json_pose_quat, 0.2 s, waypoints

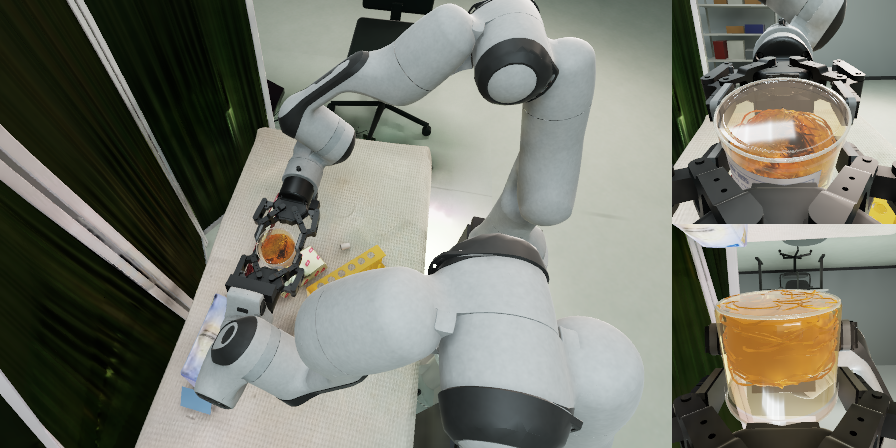R 534 24 276, 1 100 -6, -100 1 2, 81. L 534 27 242, 0 -98 -19, -100 0 0, 78. Camera 319 378 1002, 12 -51 -85, -97 -24 0
{"right": {"position": [0.534, 0.024, 0.276], "rotation": [0.482, -0.506, 0.525, 0.486], "gripper": 0.081}, "left": {"position": [0.534, 0.027, 0.242], "rotation": [0.451, 0.544, -0.546, 0.449], "gripper": 0.078}}

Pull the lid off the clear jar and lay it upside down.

{"right": {"position": [0.533, 0.032, 0.314], "rotation": [0.484, -0.510, 0.523, 0.481], "gripper": 0.041}, "left": {"position": [0.530, 0.022, 0.214], "rotation": [0.454, 0.545, -0.549, 0.443], "gripper": 0.038}}
